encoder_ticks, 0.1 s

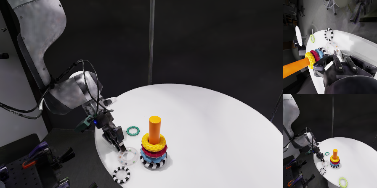R joints 21 22 -22 -144 -77 145 67, 422 -120 21, 9 -66 -75, -10 74 -67, 22. Camera 193 -486 503, 60 64 -48, 73 -68 0
2288,2303,1800,411,1173,3703,2810,22

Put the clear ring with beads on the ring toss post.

2299,2191,1805,353,1205,3655,2753,0
